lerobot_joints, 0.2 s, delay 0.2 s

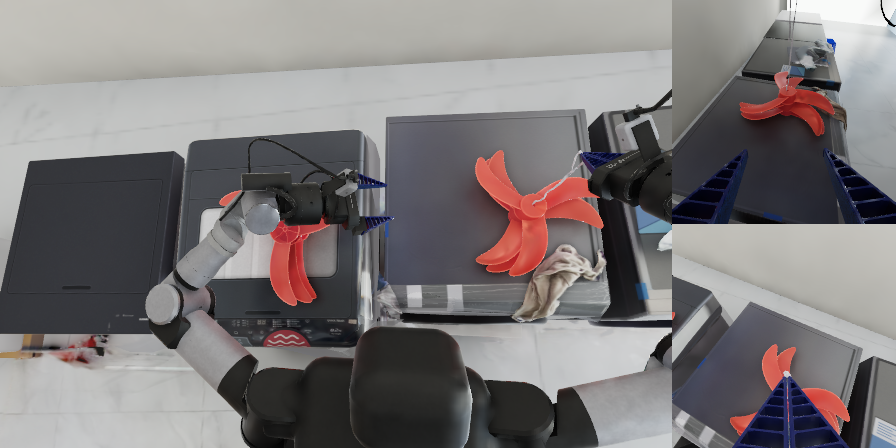R joints -58 -91 3 -87 -103 85 -98, 474 -352 418, 67 36 -65, 48 -88 0, 3. L joints -64 71 -39 -103 130 47 131, 420 16 312, 17 -92 -36, -97 -21 8, 77. Camera 151 -13 1162, 24 16 -96, 4 -99 -15
{"right_j1.pos": -57.9, "right_j2.pos": -91.0, "right_j3.pos": 3.3, "right_j4.pos": -86.5, "right_j5.pos": -103.1, "right_j6.pos": 84.8, "right_j7.pos": -98.2, "right_grip.pos": 3, "left_j1.pos": -64.4, "left_j2.pos": 71.5, "left_j3.pos": -39.3, "left_j4.pos": -103.5, "left_j5.pos": 129.8, "left_j6.pos": 46.6, "left_j7.pos": 131.3, "left_grip.pos": 74}

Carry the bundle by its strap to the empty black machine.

{"right_j1.pos": -77.6, "right_j2.pos": -87.4, "right_j3.pos": 11.2, "right_j4.pos": -76.8, "right_j5.pos": -98.5, "right_j6.pos": 94.7, "right_j7.pos": -98.3, "right_grip.pos": 0, "left_j1.pos": -75.1, "left_j2.pos": 61.8, "left_j3.pos": -50.3, "left_j4.pos": -102.3, "left_j5.pos": 115.5, "left_j6.pos": 34.4, "left_j7.pos": 117.7, "left_grip.pos": 58}
